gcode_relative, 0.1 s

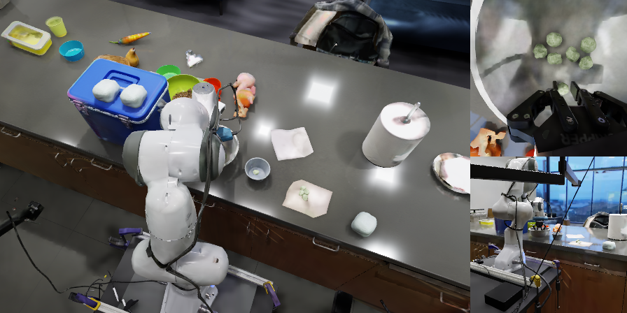R 525 131 20, 0 0 -100, -54 84 0, 32. Camera -138 -203 1141, 49 16 -86, 32 -95 0

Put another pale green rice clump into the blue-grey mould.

G91 G1 X0.0 Y0.0 Z0.4 A-0.2 B0.2 C0.0 S24.8
